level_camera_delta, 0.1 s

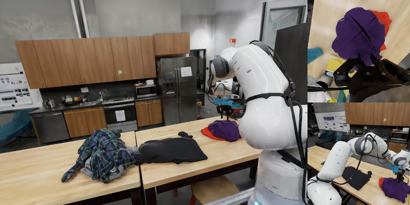R 561 446 968, -1 100 -2, -62 1 79, 44. Camera 566, -2 26 97, 100 9 0

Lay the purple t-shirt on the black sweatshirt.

R503514502503500499501
